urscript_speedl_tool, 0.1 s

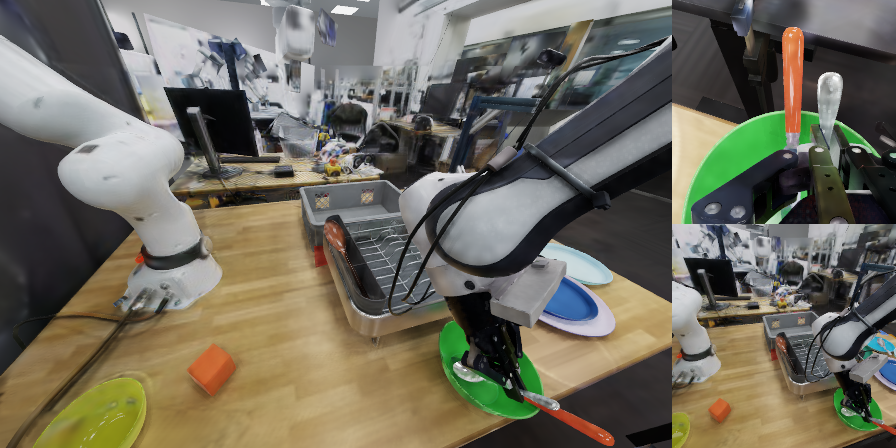R 280 377 132, 42 72 -56, -82 3 -58, 9. Camera 469, 1 55 84, 100 -2 0

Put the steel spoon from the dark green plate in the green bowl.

speedl(in_tool([-0.017, -0.002, 0.018, 0.00, 0.00, 0.00]), a=5)
rq_move(255)
